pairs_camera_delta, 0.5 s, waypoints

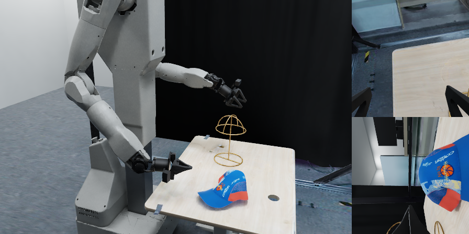R 57 214 1280, 99 7 -8, -4 94 34, 0. L 374 -77 1706, 79 60 -15, -45 40 -79, 89. Base. Camera 785, 0 -94 -34

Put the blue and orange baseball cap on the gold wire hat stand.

R: position x=-12 y=+42 z=-15 rotation rx=+0.6 ry=-5.5 rz=+5.1 grip=+38 | L: position x=+1 y=+0 z=-1 rotation rx=-0.1 ry=+0.0 rz=-0.2 | base forward=+0 left=+0 turn_left=+0.0
